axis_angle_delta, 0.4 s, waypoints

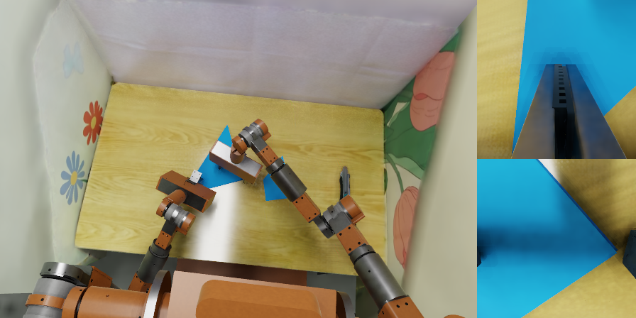R 423 73 17, 2 6 -100, -39 -92 -6, 87. L 378 181 18, 49 -18 -85, -35 -94 0, 0. Camera 72 36 1247, 31 2 -95, 11 -99 2

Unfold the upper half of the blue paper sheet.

right position: 0.1 0.0 0.0; rotation: -0.57 0.76 0.30 0.4; gripper: 6.8
left position: -0.1 0.1 -0.2; rotation: 0.12 0.98 0.14 1.4
